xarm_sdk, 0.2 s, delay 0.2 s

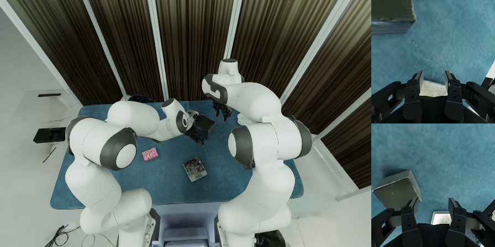R 524 -182 218, -26 0 -97, -78 -59 21, 50. L 404 -63 136, -15 -48 -86, -60 -65 47, 36. Camera -120 -21 1119, 55 3 -84, 3 -100 -2
right.set_servo_cartesian([523.9, -182.4, 218.0, 167.8, 9.0, -55.0])
right.set_gripper_position(498)
left.set_servo_cartesian([404.2, -63.0, 135.5, 151.7, -10.8, -36.8])
left.set_gripper_position(362)

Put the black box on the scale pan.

right.set_servo_cartesian([622.8, -146.0, 149.4, 162.9, 17.6, -38.9])
right.set_gripper_position(500)
left.set_servo_cartesian([487.4, -47.6, 145.3, 130.0, -11.7, -20.2])
